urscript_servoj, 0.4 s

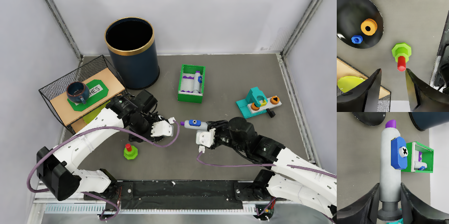R joints 50 46 33 -15 -3 -55, 207 -94 183, 52 71 -48, 72 -5 69, 32. L joints -41 75 69 -73 9 53, 181 161 168, 5 -25 -97, -100 6 -7, 40. Camera -157 31 965, 48 3 -87, 1 -100 -3
servoj([0.8693, 0.8082, 0.5806, -0.2680, -0.0527, -0.9596]) # right
rq_move(162) # right
servoj([-0.7109, 1.3119, 1.2090, -1.2693, 0.1486, 0.9245]) # left
rq_move(138) # left

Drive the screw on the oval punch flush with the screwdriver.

rq_move(255) # right
servoj([-0.6484, 1.2813, 1.0498, -1.3009, 0.0237, 1.0131]) # left
rq_move(134) # left
